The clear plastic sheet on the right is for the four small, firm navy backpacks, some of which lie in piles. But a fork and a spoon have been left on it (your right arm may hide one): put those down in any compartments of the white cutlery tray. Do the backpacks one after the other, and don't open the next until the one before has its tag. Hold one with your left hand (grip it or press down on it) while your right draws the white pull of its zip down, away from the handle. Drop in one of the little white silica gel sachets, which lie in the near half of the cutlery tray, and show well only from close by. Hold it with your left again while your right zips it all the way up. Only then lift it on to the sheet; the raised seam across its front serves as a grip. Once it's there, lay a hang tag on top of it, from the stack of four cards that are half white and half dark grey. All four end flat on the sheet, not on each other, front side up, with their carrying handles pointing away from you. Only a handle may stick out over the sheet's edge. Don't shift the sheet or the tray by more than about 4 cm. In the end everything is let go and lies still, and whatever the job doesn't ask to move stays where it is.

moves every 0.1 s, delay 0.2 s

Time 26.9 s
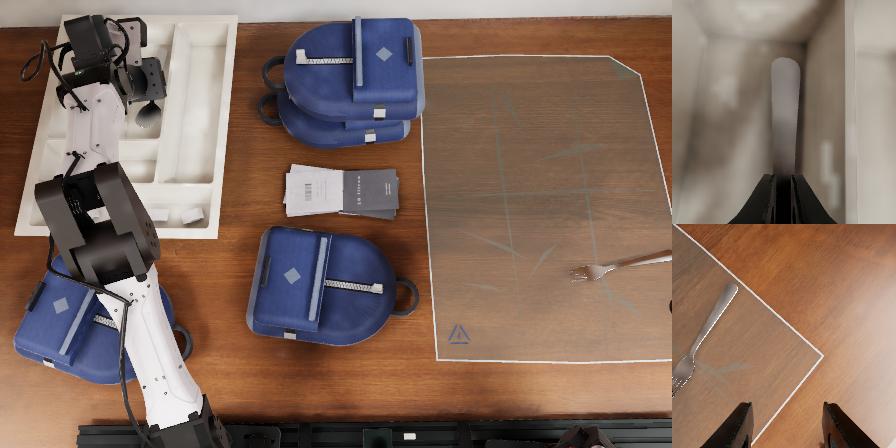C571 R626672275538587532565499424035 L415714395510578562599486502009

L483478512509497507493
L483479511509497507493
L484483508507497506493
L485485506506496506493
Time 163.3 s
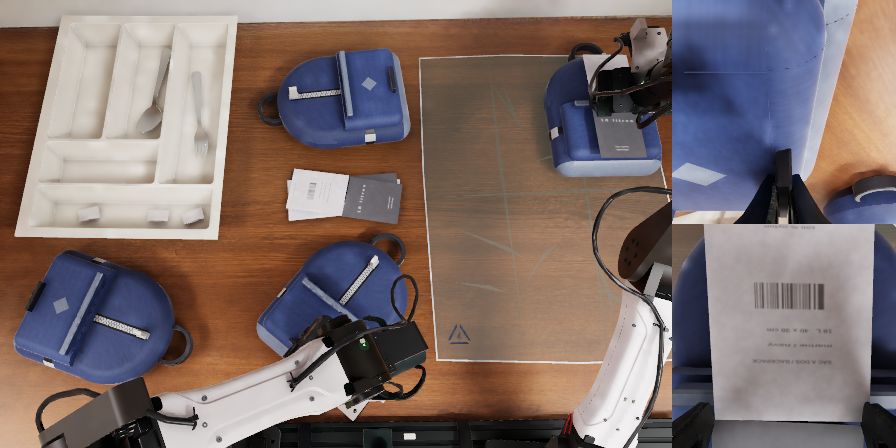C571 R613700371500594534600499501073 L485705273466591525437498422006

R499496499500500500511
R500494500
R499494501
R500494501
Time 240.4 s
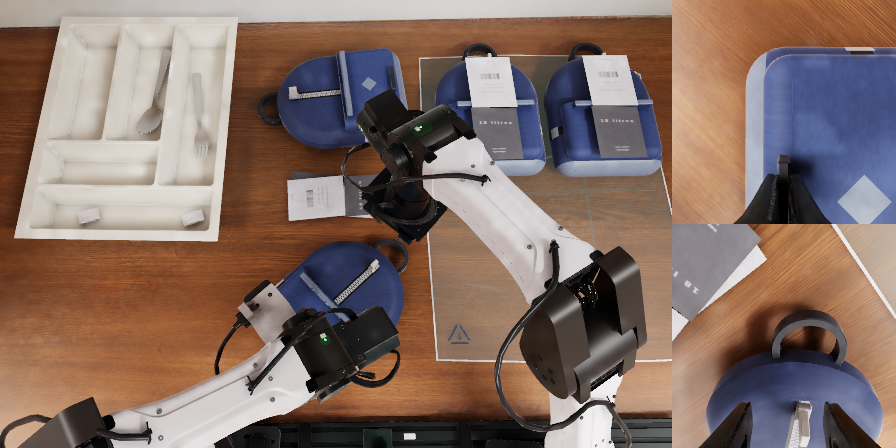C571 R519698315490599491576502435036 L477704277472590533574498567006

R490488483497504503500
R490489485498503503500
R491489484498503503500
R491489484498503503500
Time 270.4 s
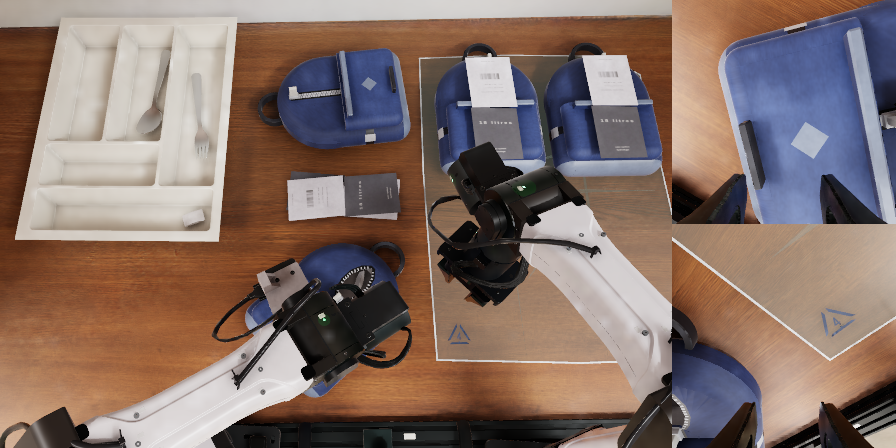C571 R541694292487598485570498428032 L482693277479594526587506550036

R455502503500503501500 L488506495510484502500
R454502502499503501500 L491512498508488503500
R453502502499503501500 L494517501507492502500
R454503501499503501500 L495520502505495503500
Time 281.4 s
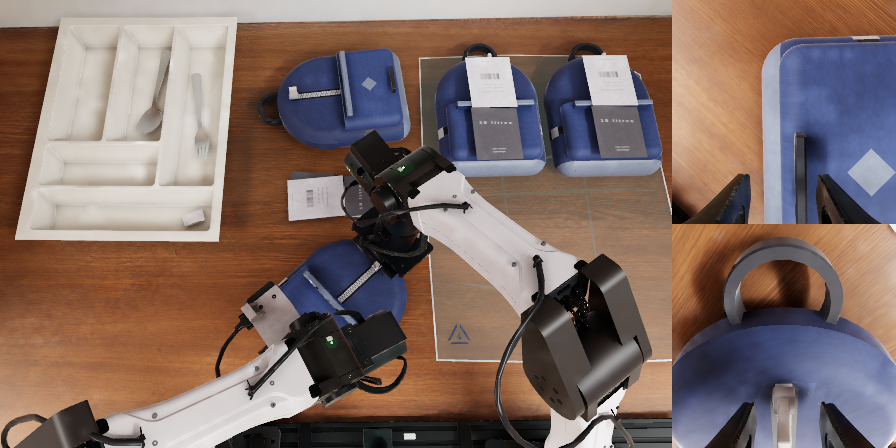C571 R515706304487598484568497427033 L478699275473591530576501565032

R497468512506493503500 L483480536506510500500
R496465512507490504500 L477483541506513501500
R497472511507491504500 L483487531506512503500
R495478509508489504500 L482487530505514504500
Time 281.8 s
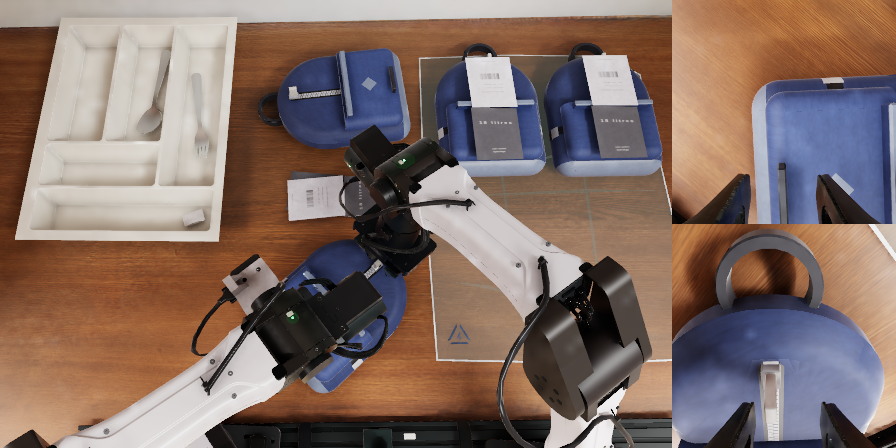C571 R516702303488598481570495429033 L475691283478592532578497562032

R494482506508486503500 L480487534506514504500
R492481504509483503500 L476485539506515504500
R492482505509486503500 L482488527504513504500
R492482504509485503500 L483488527504514504505
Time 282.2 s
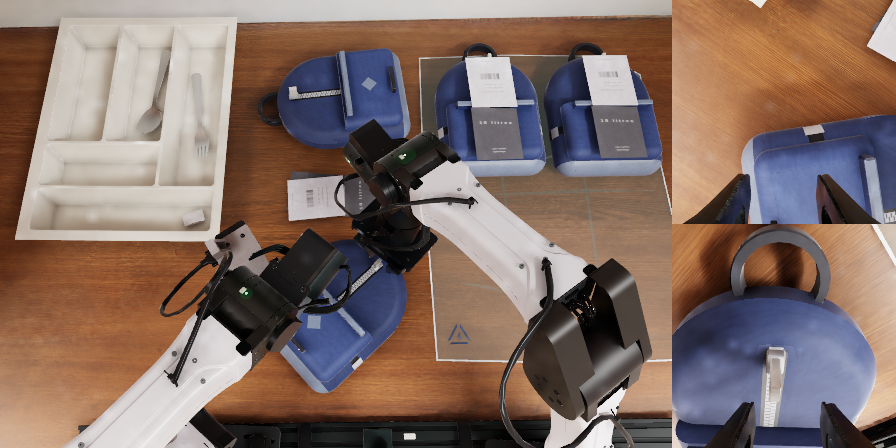C571 R515700303489598482577497436033 L469688293482591538584495553032

R492481504510484503500 L482485533505514503505
R491481503510482503500 L478483539506514503500
R492481504510486503500 L485485528505512503500
R492480504510485503500 L485488528504513504500
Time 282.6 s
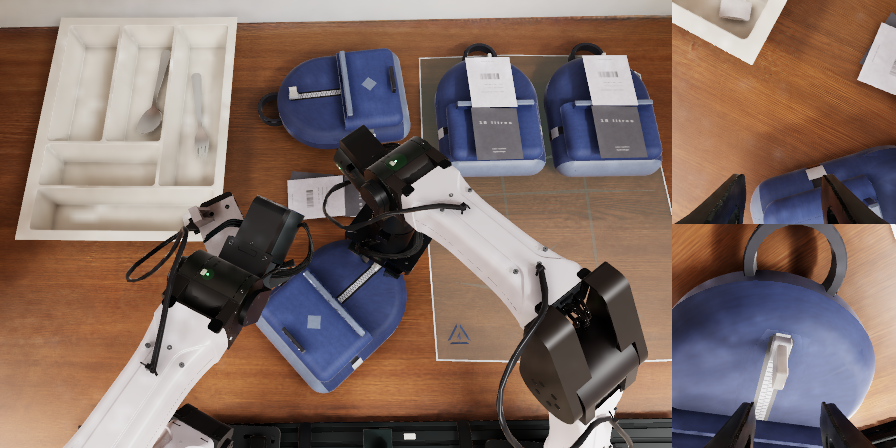C571 R513700302490598482585499447033 L463686303485589543590495543037

R492480503510484503500 L483488533504513504500
R491481502510482503500 L478485540505513504500
R493481504509486503500 L485488529504511504500
R493481504509485503500 L485488529504511504500
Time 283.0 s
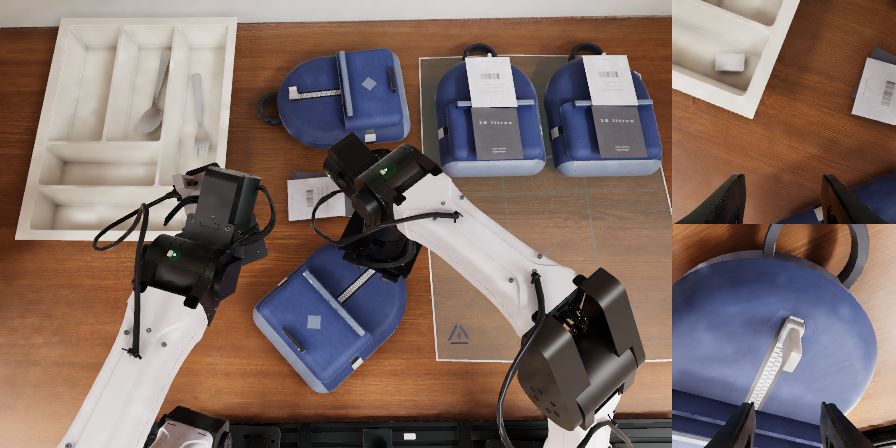C571 R511699300492598484591501459033 L457683312489587547595495532037

R492481503509483503500 L482486533505512503500
R490480502510481503500 L477484540507512504500
R488480500510477503500 L481486535506512504500
R487479500511475504500 L485488530505511504500
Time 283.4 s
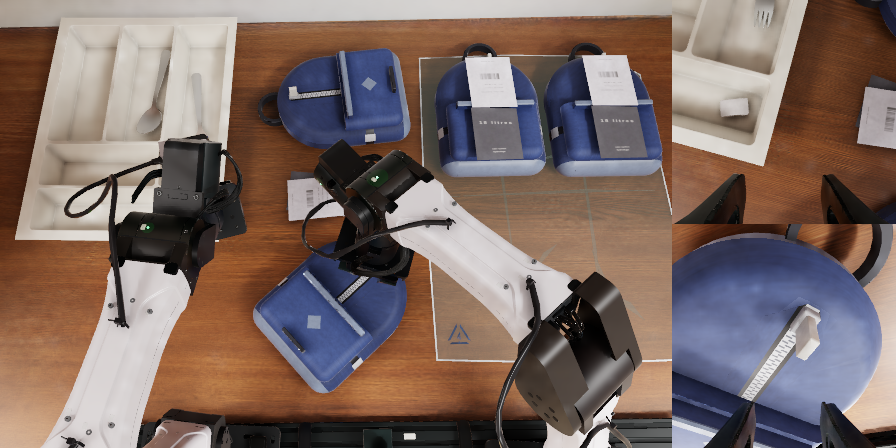C571 R510699299494599485596502473033 L451681322492586551598497521037

R486478500511472504505 L491490521504507502500
R486477499511471503505 L494492513504504501500
R486477500511471503500 L496493508503501501500
R486478500511471503500 L495493508503499501500
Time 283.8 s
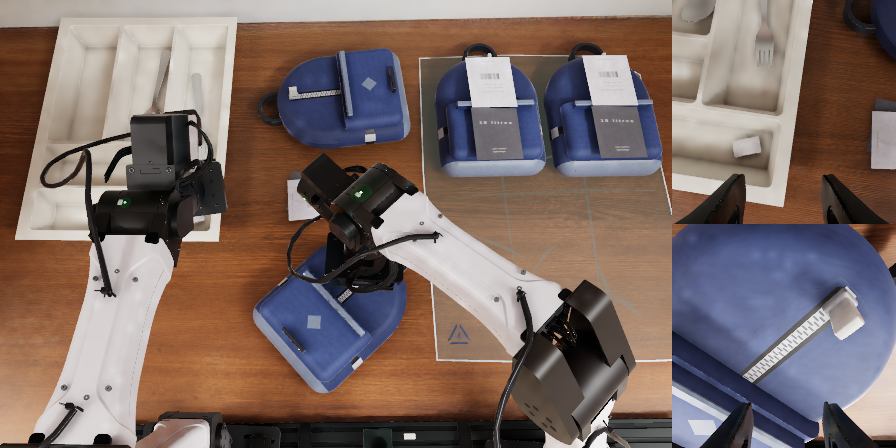C571 R506698296496599487600503496036 L448679329495584554599499511037

R486479500510471503500 L495493507503498500500
R486478499510470503500 L495493507503497500500
R485478499510470503500 L496495506503498500500
R486480500509472502500 L497497504
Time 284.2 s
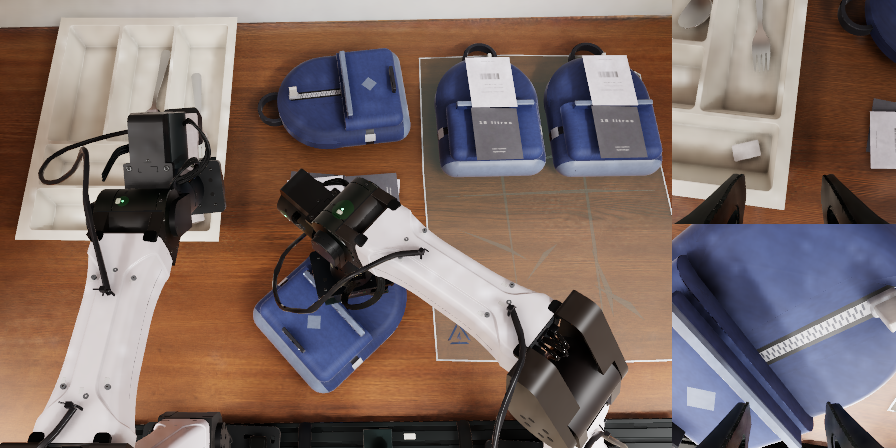C571 R503697293499600491597503524037 L447678330496584554600499509037

R489481502508478502500 L497499501
R490482504507481502500
R490484503507483502500
R489485503507482502500
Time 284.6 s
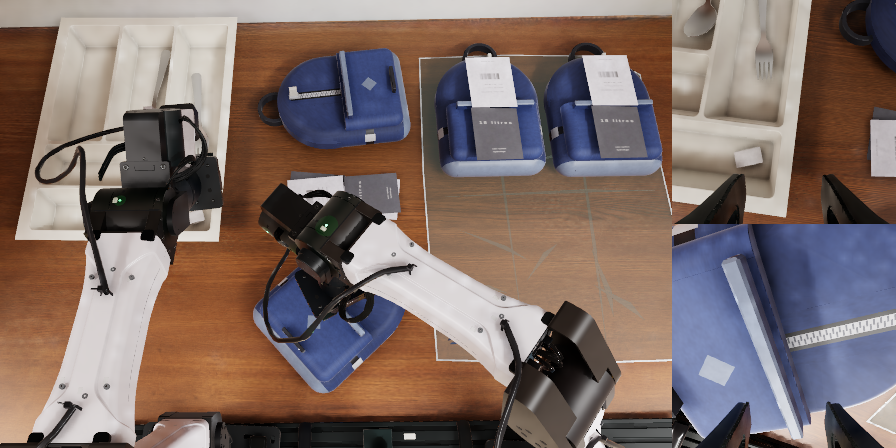C571 R499695290501600494588502548037 L447677331496583556600499509037

R490487503506485502500
R491487503505486502500
R492487504505487501500
R492488504505490502500
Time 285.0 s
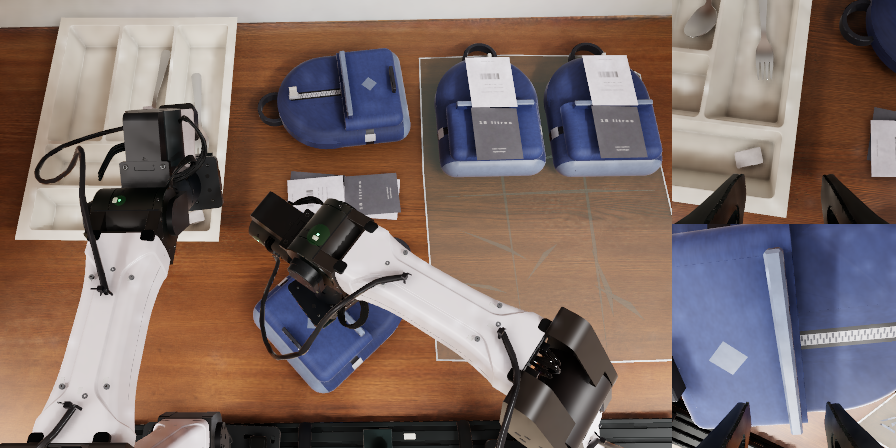C571 R498694289502600496580501560037 L447677331496583556600499509037

R492490505504493502500
R495491506504496502500
R495491507504497502500
R495491506504498502500
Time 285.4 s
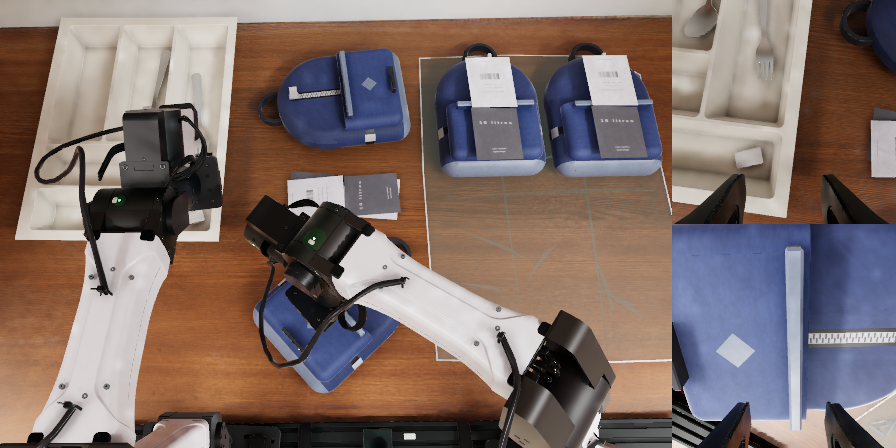C571 R497693288502600497575500566037 L447677331496583556600499510037

R495491506504498502500
R496492505503498502500
R497494503
R498497502
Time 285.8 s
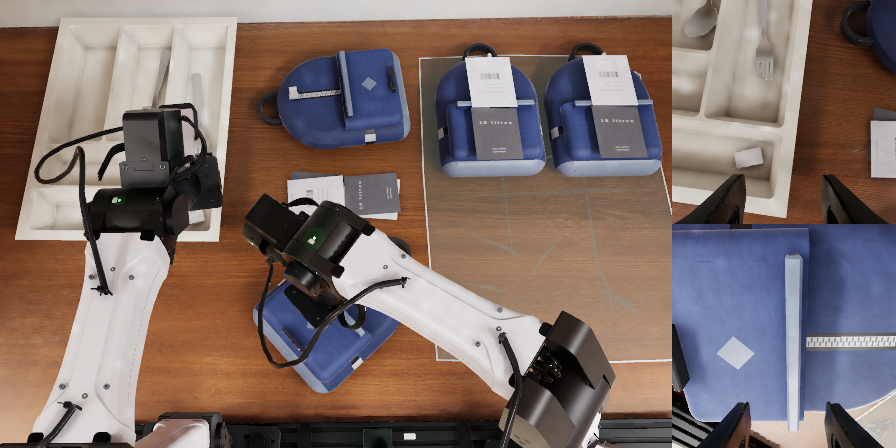C571 R496692289501600499574500567037 L447677331496583556600499510037

R499498501
hold
hold
R500505500
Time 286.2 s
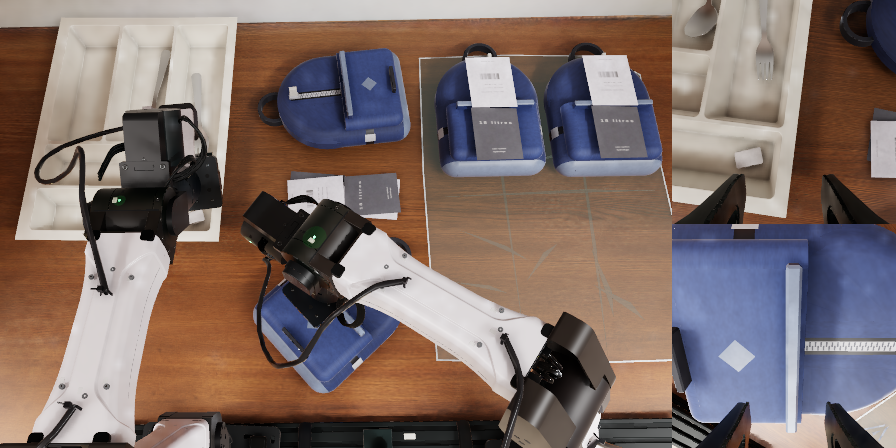C571 R496691290501600500573499568037 L447677331496583556600499510037

R500511501
R502519501
R505525499499501498500
R508526498498501497500
R507523499498501497500
R507521499498501498500
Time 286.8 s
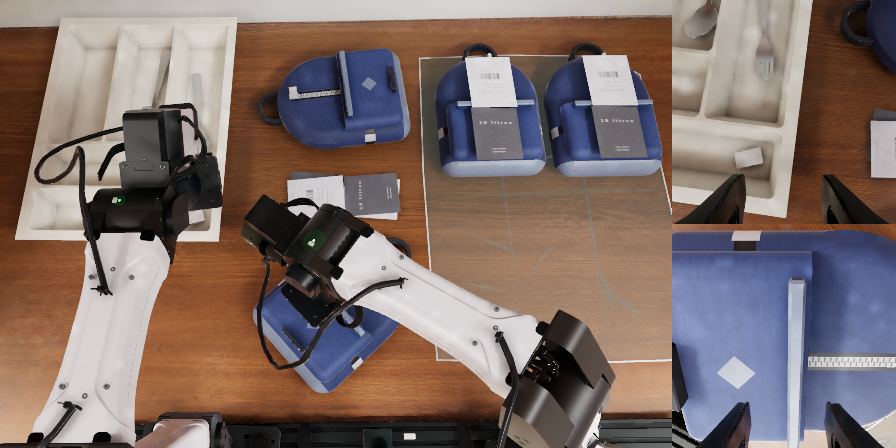C571 R495695291499600502573500568037 L447677331496583556600499510037

R507519499498501498500
R508520499498501497500
R507519499498502497500
R508520499498502497500
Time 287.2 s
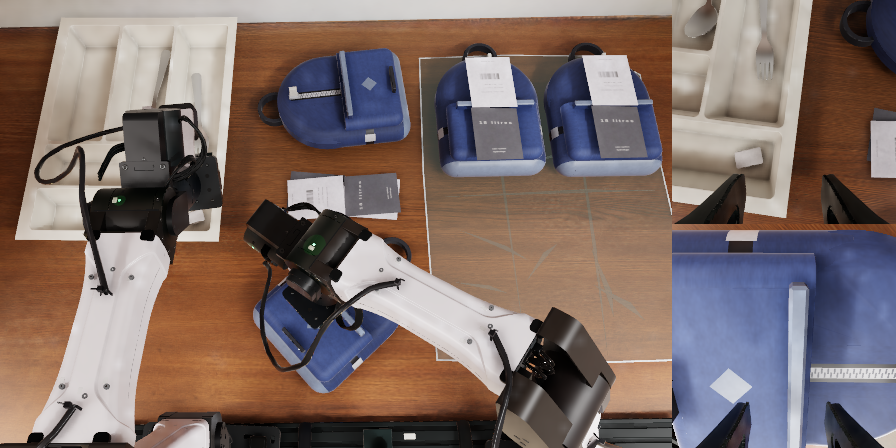C571 R494698291498600502573500568037 L447677331496583556600499510037

R508522499497502497500
R508520499497502497500
R508517499497502497500
R508516499497502497500
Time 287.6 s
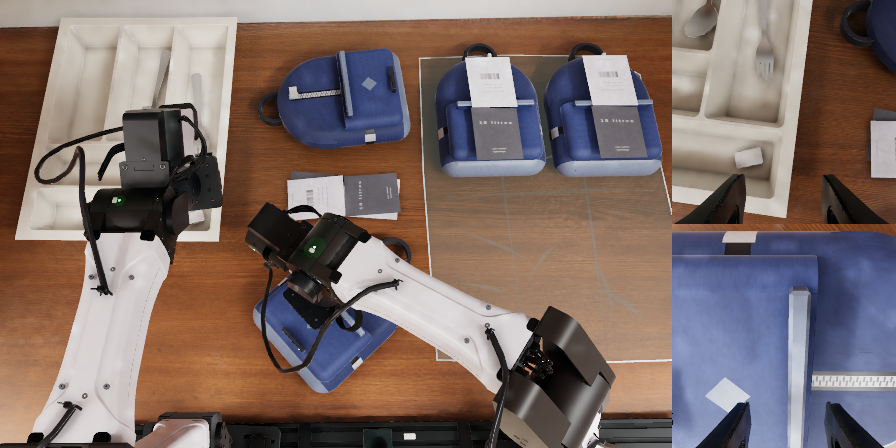C571 R494700291498600503573500568037 L447677331496583556600499510037

R508516498497501497500
R508516498497501497500
R508516498497501497500
R506512499498501497500
R504507500
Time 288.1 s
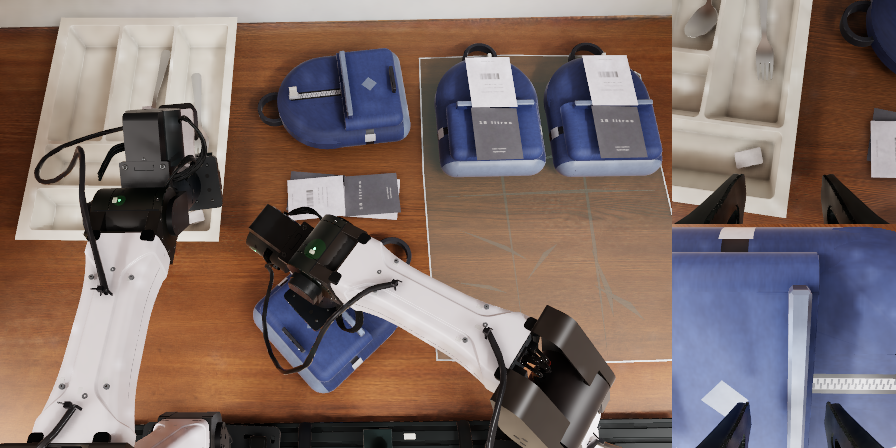C571 R495702290499600502573499568037 L447677331496583556600499510037

R502503501
R501501501
hold
hold
